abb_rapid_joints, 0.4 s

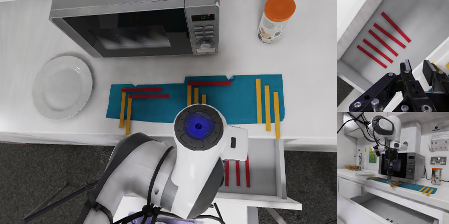R joints -11 -26 -17 -154 -9 126 29, 328 -172 53, -4 0 -100, 75 66 -3, 26. Camera 293 -198 714, 20 21 -96, 5 -98 -20
MoveAbsJ [-10.9,-25.8,-16.6,-153.6,-9.1,126.5,28.5], vmax, fine, tool0;
g_MoveTo 25.8;

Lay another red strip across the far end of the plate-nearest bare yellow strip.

MoveAbsJ [-6.4,-19.6,-28.9,-168.8,-16.5,150.0,-2.6], vmax, fine, tool0;
g_MoveTo 26.2;
